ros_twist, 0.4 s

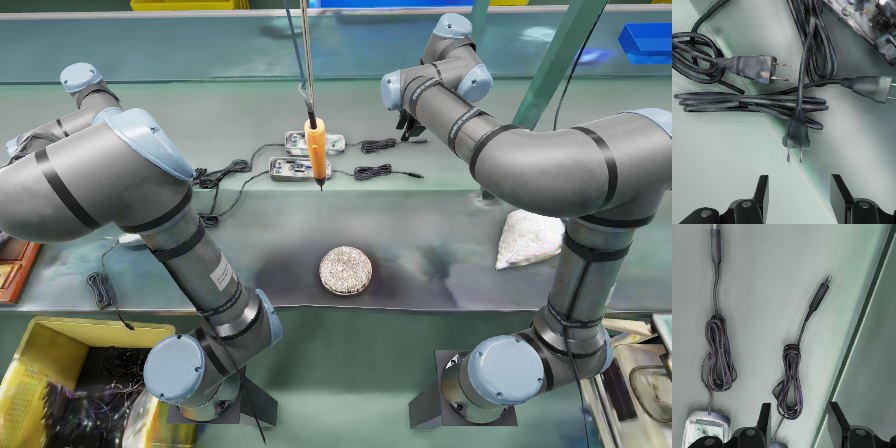R 636 -174 157, -5 24 -97, -98 -21 0, 42. L 549 546 115, 1 0 -100, -84 54 0, 46. Camera -139 -12 983, 50 2 -86, 1 -100 -2

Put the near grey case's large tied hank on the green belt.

right_twist: {linear: {x: 0.000, y: 0.001, z: 0.000}, angular: {x: 0.00, y: 0.00, z: 0.00}}
right_gripper: {position: 0.042}
left_twist: {linear: {x: -0.010, y: -0.010, z: -0.082}, angular: {x: 0.00, y: 0.00, z: -0.01}}
left_gripper: {position: 0.046}
